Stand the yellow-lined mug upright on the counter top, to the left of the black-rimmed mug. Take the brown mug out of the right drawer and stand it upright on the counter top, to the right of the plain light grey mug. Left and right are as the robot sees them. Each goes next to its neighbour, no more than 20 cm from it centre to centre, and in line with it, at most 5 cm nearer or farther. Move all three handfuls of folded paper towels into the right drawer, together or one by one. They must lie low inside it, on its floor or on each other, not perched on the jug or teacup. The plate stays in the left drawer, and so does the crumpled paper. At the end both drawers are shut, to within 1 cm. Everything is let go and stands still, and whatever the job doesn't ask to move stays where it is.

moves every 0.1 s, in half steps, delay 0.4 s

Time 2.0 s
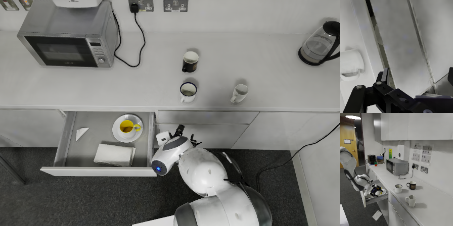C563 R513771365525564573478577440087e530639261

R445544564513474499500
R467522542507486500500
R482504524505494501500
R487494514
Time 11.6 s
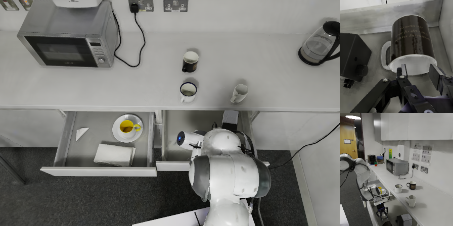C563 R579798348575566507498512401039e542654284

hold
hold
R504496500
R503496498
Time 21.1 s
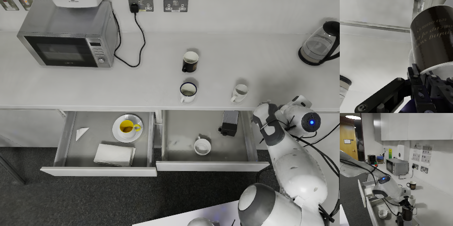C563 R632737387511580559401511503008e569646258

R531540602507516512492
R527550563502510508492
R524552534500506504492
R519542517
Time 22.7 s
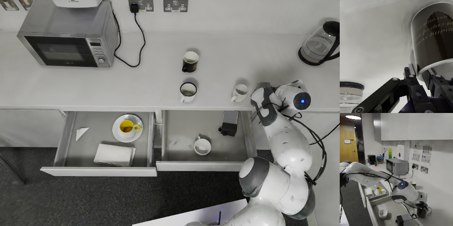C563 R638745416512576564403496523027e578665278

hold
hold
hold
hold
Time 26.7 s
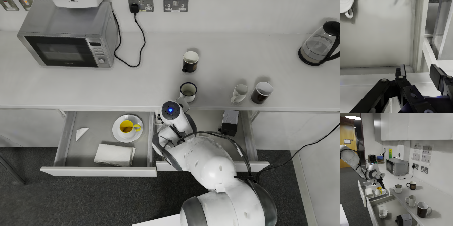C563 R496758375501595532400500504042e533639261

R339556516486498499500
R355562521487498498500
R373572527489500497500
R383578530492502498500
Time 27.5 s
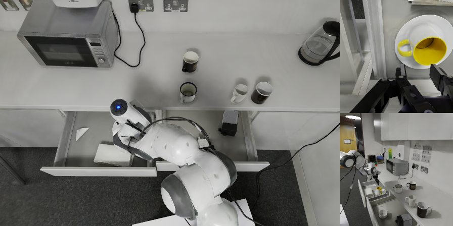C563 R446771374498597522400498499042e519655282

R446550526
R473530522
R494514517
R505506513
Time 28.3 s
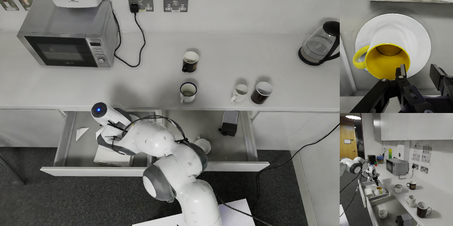C563 R427785379499598521400499501042e506672292

R500502496
hold
hold
hold
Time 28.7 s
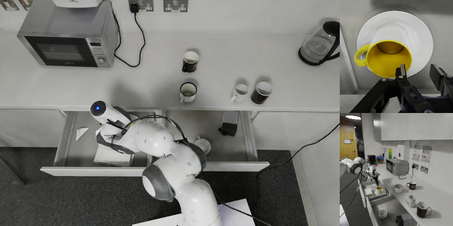C563 R427785379501598521400500501042e505672292

R509522499
R514546501
R514562504
R507570508
R497560511
R491548512503498505500
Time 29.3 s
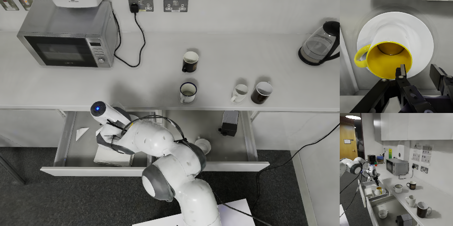C563 R428787379502598520400501501042e505674292

R486528512503498505500
R486512512503498505500
R485504511503498505460
R487500510503498505460
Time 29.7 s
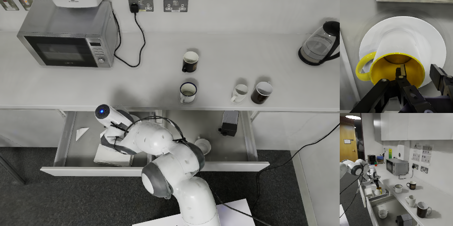C563 R431797379503598519400503501042e504677294

R489502509503498505461
R490502506503500505471
R491504505503500505480
R493504504502500503489
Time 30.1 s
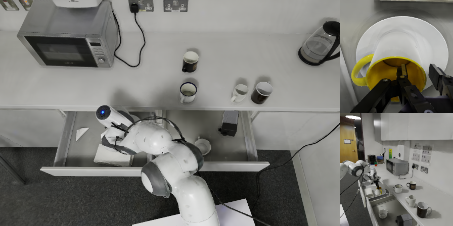C563 R430799380503598519400503501030e504679295

R496492500502500503495
R495480496502500503495
R499462491502500503495
R502444487
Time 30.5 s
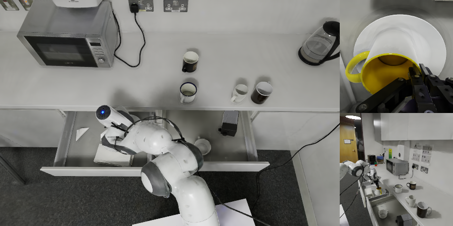C563 R429798380502598520400502500005e504679295

R508414482
R514390476
R523366468
R533354461
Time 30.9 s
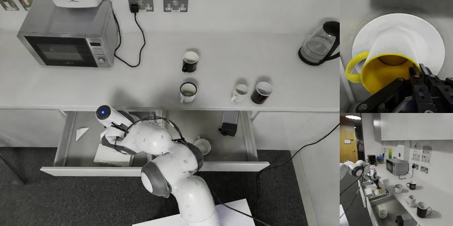C563 R429798381501598521400501500005e504678294

R543346459494500497495
R549342460494500497495
R550336467494500497495
R552334470495500496495
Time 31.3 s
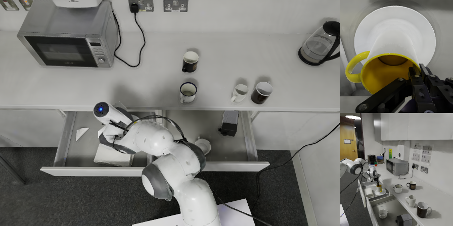C563 R428784381499597523400499500005e506671291

R547350473495500496495
R542368473494500497495
R531414470494500497495
R523452471495498499495
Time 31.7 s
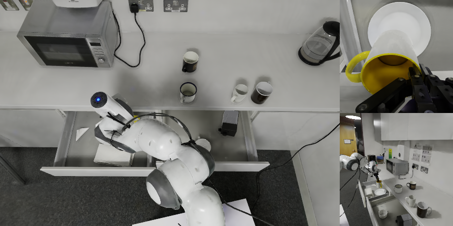C563 R432762381499597523400499501005e511661285

R515478473495498499495
R512490472493500500495
R513488474493500500495
R512486477494500501495
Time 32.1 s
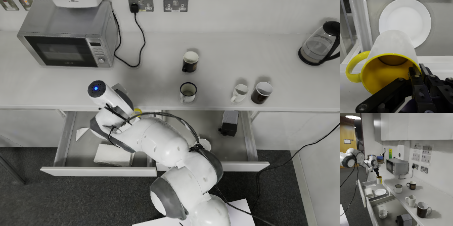C563 R436747381500597524400500501005e513654280

R510484481
R510484485
R507490489
R503494494
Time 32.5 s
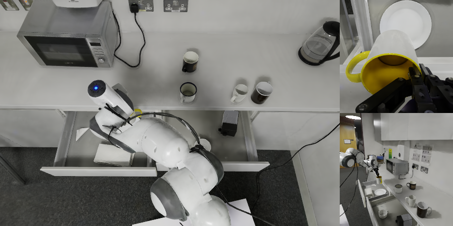C563 R436747380500598521400500500005e514653279

hold
hold
R499504503
R498502504
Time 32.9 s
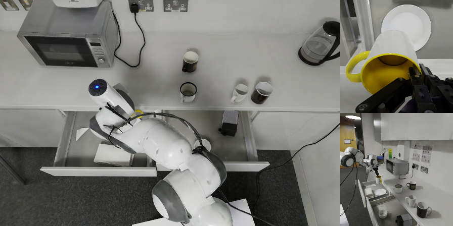C563 R438745378500598521400500500005e515652278

R498502504
R498502504
R496502505
R496502505
R496502505
R496502505
R519500526
R543498547
R573496578500498500495
R594494600
R602494614500496500495
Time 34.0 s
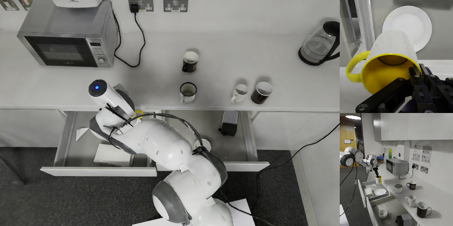C563 R438745378500598520400500500005e516652278

R603496616
R600496613500496500495
R596496611
R591496607499496498495
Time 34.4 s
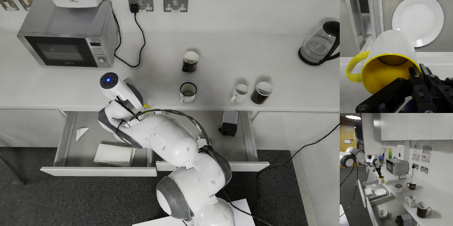C563 R452744389500598521400500500005e519653281

R587496604
R565512585497496499495
R543530567
R517544541
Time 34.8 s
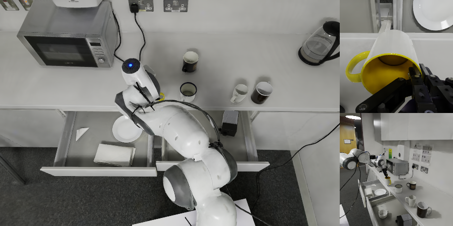C563 R470743406500598522400501499005e523658286

R500552523
R494542513
R493530511
R492514514
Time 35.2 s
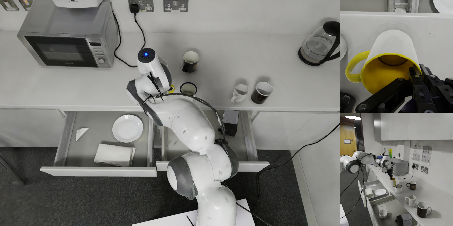C563 R480745416500598521400501497005e526663292

R493506516
R493504516
R493504516
R493504516504498500533
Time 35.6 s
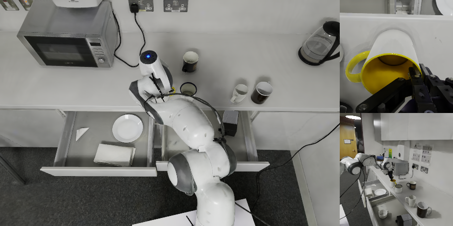C563 R480750415500598519400501497005e526666294

R493504516504498500533
R495506515504498500531
R498510508502500499522
R499514503501500497513
R501512502499500498505
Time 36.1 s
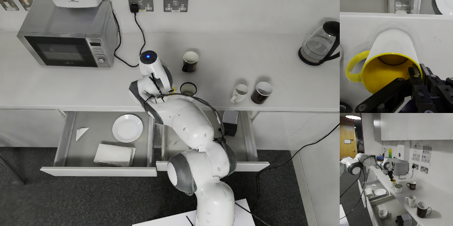C563 R479750416500598520400500497016e525666294

R503506501
hold
hold
hold
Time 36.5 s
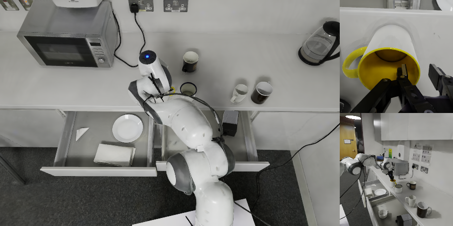C563 R479751417500598521400501496038e525667294

hold
hold
R502500496
R500500496
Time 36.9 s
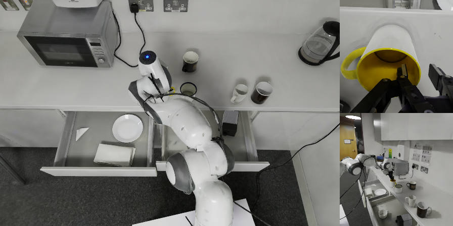C563 R479751418500598521400501496038e525667295

R500500496
R500500496
R500500496
R500500496
R500500496
R500500496
R500500496
R500500496
R500500496
R500500496
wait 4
R502472492
R501444486
R477436465499502498508
R452438445498504497508
R413468416494506494506
R385496395492508491500
R369514384490510487500
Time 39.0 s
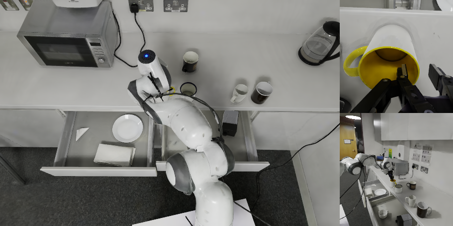C563 R478746417501598521400502496040e524666293

R366522383490510487500
R371522387492510486500
R377520393492512486500
R381530400492512486500
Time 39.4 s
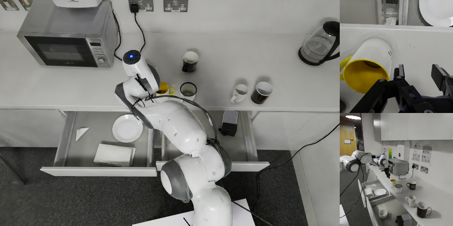C563 R462743403505599517400505498046e518662289

R381540405492512486500
R386558418493512488500
R390574429494510490500
R403592443494510490500
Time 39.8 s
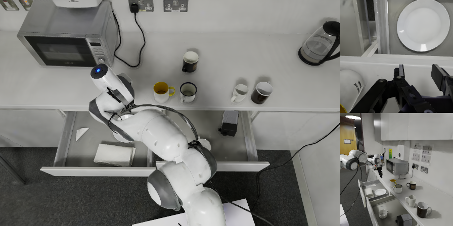C563 R441746383512599510401512501046e508662285

R411604450495510491500
R420614456495510491500
R423620459496508493500
R426624459496508493500
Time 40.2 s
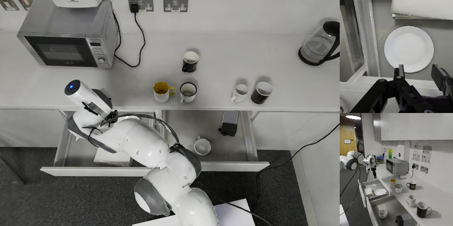C563 R424755367519598506402519504046e498667283

R425624458496508493500
R425624458496508493500
R424624456496508493500
R431610464497508495500
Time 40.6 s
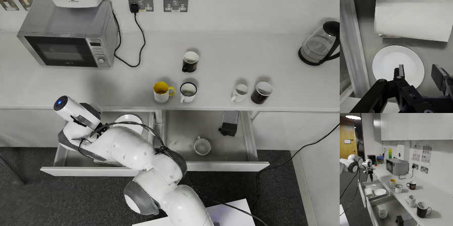C563 R414772357524597501403524506046e489677284

R436598470497508495500
R454564487499506498500
R469536502
R480516509
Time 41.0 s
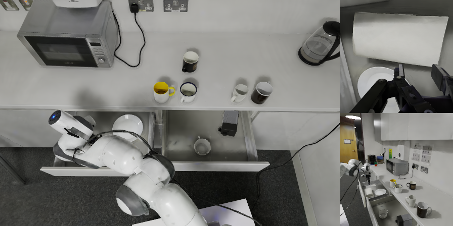C563 R405790348528596498404529508046e480690283

R486504512
R490502510
R490504506
R489508502
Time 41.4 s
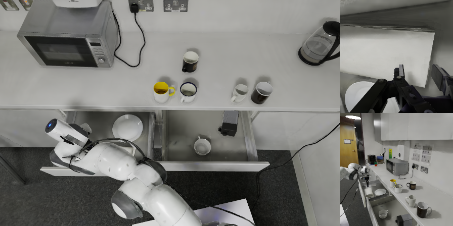C563 R400798345530595497405530508046e475701282

R492508498
R494504497
hold
hold
